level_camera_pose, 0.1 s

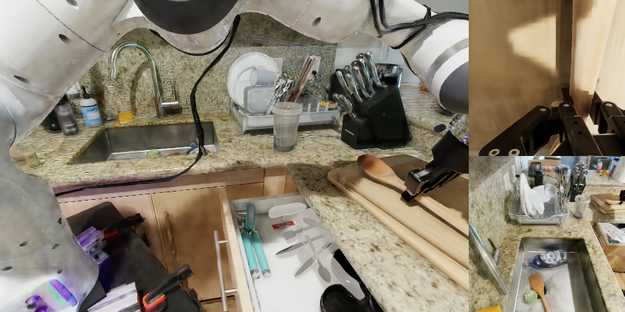R 391 317 416, -10 94 33, -96 0 -30, 22. Camera 366, -1 46 89, 100 1 0
R598579354490594533404500470022

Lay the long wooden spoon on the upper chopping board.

R598579354490594533405500470051
